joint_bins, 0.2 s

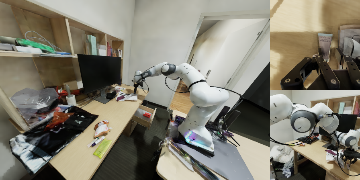R joints -38 63 21 -66 -23 127 -39, 698 -307 24, 1 -1 -100, -44 90 -1, 36. Camera 180 600 554, 46 -79 -42, -83 -54 12

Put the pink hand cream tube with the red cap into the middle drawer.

128 128 128 128 128 128 128 104
